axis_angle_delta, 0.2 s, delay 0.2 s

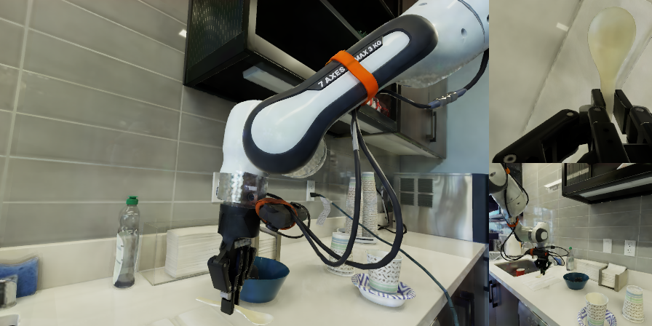R 557 268 82, 1 4 -100, -38 93 3, 11. Camera 232 538 287, 76 -65 8, -66 -75 7

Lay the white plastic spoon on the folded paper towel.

position: 2.6 4.0 -4.8; rotation: -0.44 0.19 -0.88 5.5; gripper: 0.0
